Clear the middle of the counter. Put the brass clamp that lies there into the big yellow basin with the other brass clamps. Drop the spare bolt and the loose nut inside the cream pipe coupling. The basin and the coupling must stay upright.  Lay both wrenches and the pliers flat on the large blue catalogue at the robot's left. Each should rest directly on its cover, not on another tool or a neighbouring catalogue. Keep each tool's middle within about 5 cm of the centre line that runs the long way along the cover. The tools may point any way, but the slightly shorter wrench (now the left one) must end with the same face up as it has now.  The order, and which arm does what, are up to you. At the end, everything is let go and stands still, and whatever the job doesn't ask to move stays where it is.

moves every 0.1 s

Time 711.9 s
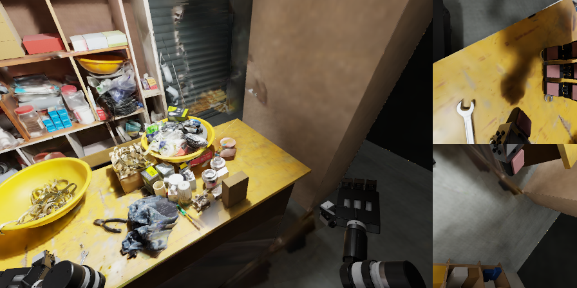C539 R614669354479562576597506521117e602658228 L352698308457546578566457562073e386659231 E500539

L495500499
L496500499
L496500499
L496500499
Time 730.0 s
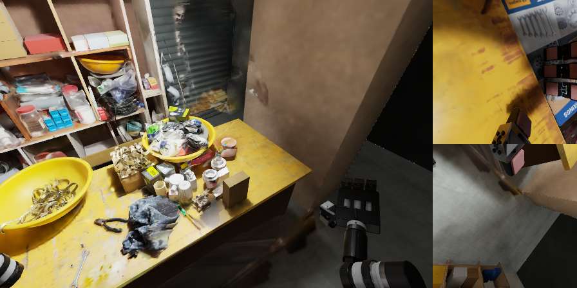C539 R616668353480562576598506521117e604657227 L291702303447553566556463574073e353651232 E500539

L500502500
L500502500
L500502500
L500503500
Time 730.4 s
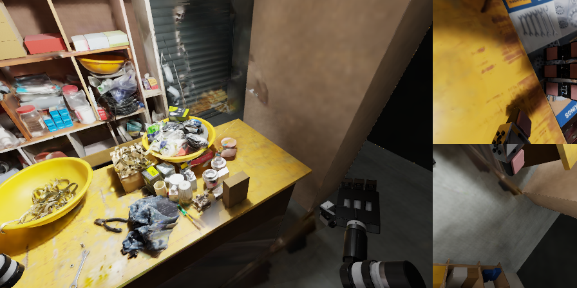C539 R616668353480562576598506521117e604657227 L291702303447553566556463574073e353651232 E500539

L500502500
hold
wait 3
L497500500
L494500500
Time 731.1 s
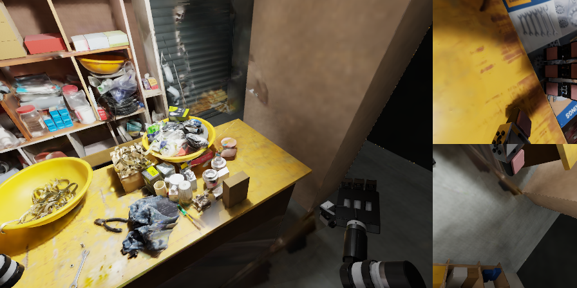C539 R616668353480562576598506521117e604657227 L290703303447553566556463574073e353651232 E500539

L489499499
L487499498
L492499498
L492499498
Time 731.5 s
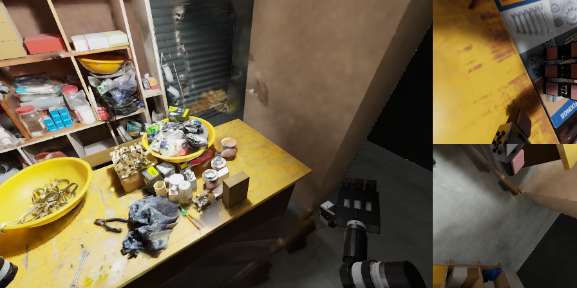C539 R616668353480562576598506521117e604657227 L286702302447553567556463574073e351650232 E500539

L488499497
L488499497
L488499498
L487499497
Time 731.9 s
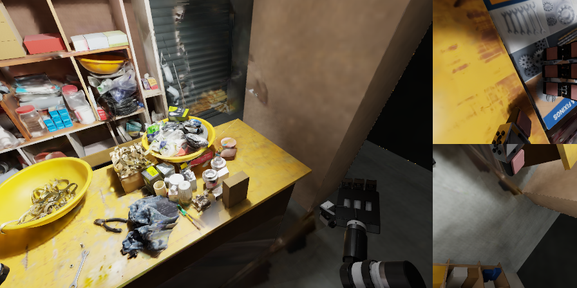C539 R616668353480562576598506521117e604657227 L281702301447553567556463574073e348648231 E500539

L489499497
L489499497
L487499497
L489499498
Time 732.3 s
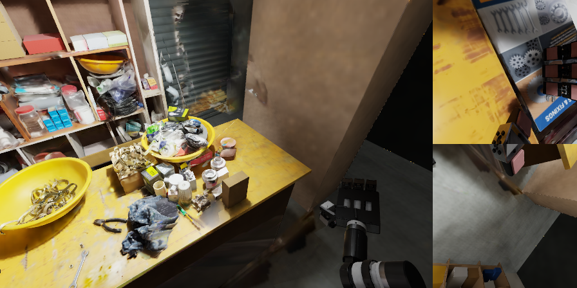C539 R616668353480562576598506521117e604657227 L276701300447553567556463574073e345647230 E500539

L490499498
L490499498
L490499498
L492499498
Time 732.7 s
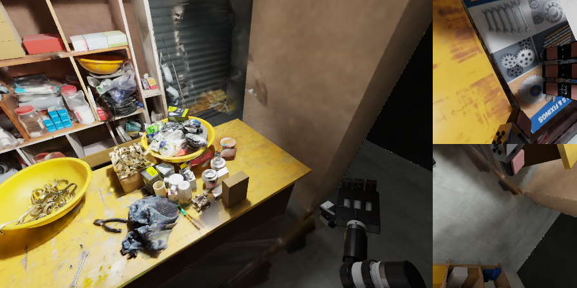C539 R616668353480562576598506521117e604657227 L272701300447553566556463574073e344646229 E500539

L493499498
L493500498
L493500498
L494500498
